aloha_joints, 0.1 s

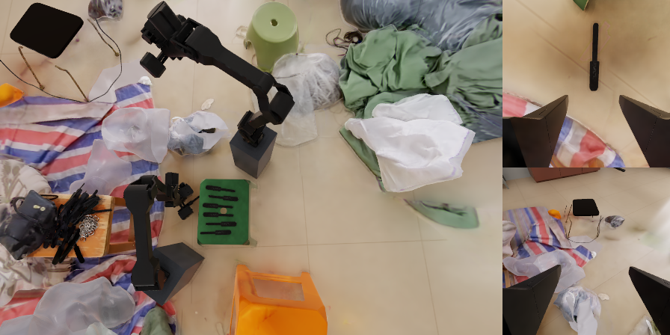R joints 1 68 74 -43 0 -1, 350 -306 292, 80 1 -61, 2 -100 2, 86. L joints -55 161 64 4 -1 55, 169 76 -297, -2 4 -100, -94 33 3, 62. Camera -184 -12 990, 12 -19 -97, -84 -55 0
[-0.955, 2.811, 1.120, 0.072, -0.009, 0.953, 0.72, 0.013, 1.195, 1.298, -0.756, 0.004, -0.019, 1.00]

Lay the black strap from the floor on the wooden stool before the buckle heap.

[-0.977, 2.952, 1.219, 0.117, -0.010, 0.928, 0.72, 0.013, 1.195, 1.298, -0.756, 0.004, -0.019, 1.00]
